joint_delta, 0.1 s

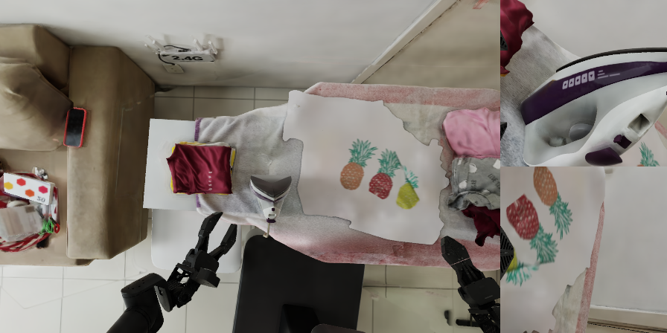R joints 65 -24 -38 -150 -35 19 27, 314 -275 153, 78 45 -43, 50 -87 -1, 0. L joints -26 115 -99 -121 21 -39 33, 266 373 111, 84 -32 -44, -52 -70 -49, 62. Camera 401 325 1089, 4 0 -100, 16 -99 0

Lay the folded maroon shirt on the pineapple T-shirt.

L532588591425533622438493
